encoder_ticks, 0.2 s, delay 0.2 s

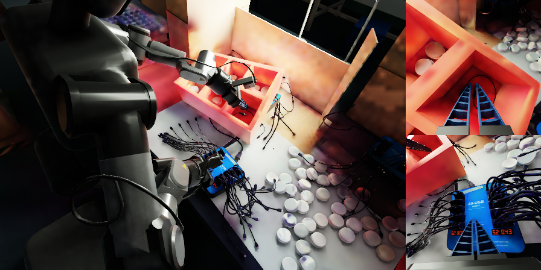R joints 18 -51 44 -120 35 40 6, 246 -204 60, 69 13 -71, -12 -95 -29, 4. L joints -61 15 -59 -56 -139 -33 -109, 547 -79 125, 55 -45 -71, -63 -78 0, 11. Camera -67 -559 890, 38 48 -79, 79 -61 0
2248,1472,2553,677,2450,2499,2118,4,1354,2221,1378,1410,461,1669,804,11

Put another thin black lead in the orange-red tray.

2248,1472,2557,683,2443,2502,2117,5,1364,2322,1406,1148,410,1506,697,11
